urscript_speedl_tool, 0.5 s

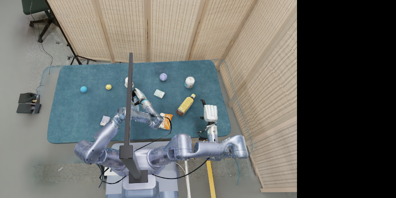R 351 1090 488, -51 71 49, -3 -58 81, 101, tips -42 73 130, -47 160 128, -50 72 89, -62 74 75, -78 69 66. L -116 1148 583, -73 68 1, 2 0 100, 27, tips -18 87 118, -4 114 153, 16 64 116, 31 67 102, 47 63 92. Camera 1322, 0 89 46, 100 0 0

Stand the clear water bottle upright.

speedl(in_tool([0.000, 0.000, 0.000, 0.00, 0.00, 0.00]), a=5) # right
rq_move(0) # right
set_thumb([0.000, 0.000, 0.000]) # right
set_index([0.000, 0.000, 0.000]) # right
set_middle([0.000, 0.000, 0.000]) # right
set_ring([0.000, 0.000, 0.000]) # right
set_little([0.000, 0.000, 0.000]) # right
speedl(in_tool([0.001, -0.011, 0.019, -0.05, 0.30, 0.05]), a=5) # left
rq_move(215) # left
set_thumb([0.000, 0.000, 0.000]) # left
set_index([0.000, 0.000, 0.000]) # left
set_middle([0.000, 0.000, 0.000]) # left
set_ring([0.000, 0.000, 0.000]) # left
set_little([0.000, 0.000, 0.000]) # left
